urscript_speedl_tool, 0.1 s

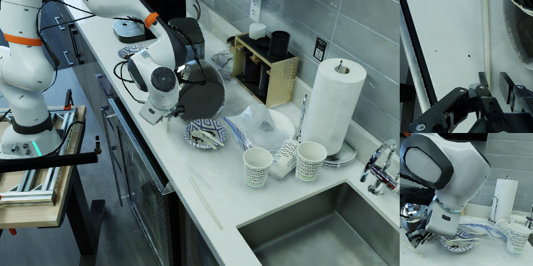R -120 867 1090, -7 83 55, 99 1 11, 23. Camera 921, 0 65 76, 100 0 0

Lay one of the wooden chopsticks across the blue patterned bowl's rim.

speedl(in_tool([-0.001, 0.003, 0.037, 0.00, 0.00, 0.00]), a=5)
rq_move(192)
